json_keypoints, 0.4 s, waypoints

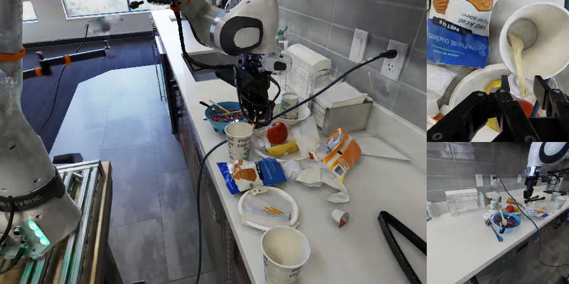R 570 164 133, -1 0 -100, -28 96 0, 34. Camera 300 -542 560, 16 82 -55, 97 -22 -5
{"arm": {"points": [570.4, 163.5, 253.5, 577.4, 137.6, 133.4, 562.0, 189.5, 133.5]}}

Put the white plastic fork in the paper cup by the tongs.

{"arm": {"points": [567.9, 162.4, 253.9, 570.6, 153.2, 133.9, 564.9, 172.4, 134.0]}}
